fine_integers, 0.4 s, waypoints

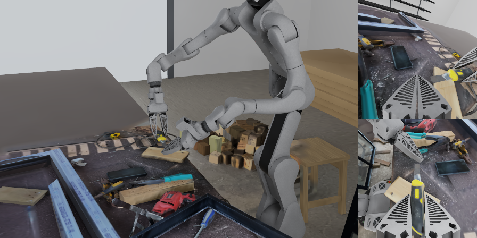R 460 -61 110, 6 46 -88, 99 -12 0, 38. L 487 94 89, 63 -48 -61, -39 -88 28, 0. Camera 1011 1755 888, -32 -88 -34, -94 34 0
46000,-6146,10956,-20764,-18418,-5156,3846,48707,9407,8941,24626,-3489,10746,0

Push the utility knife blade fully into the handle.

46030,-6139,11024,-20766,-18388,-5174,0,48715,7362,8925,24645,-3477,10787,0
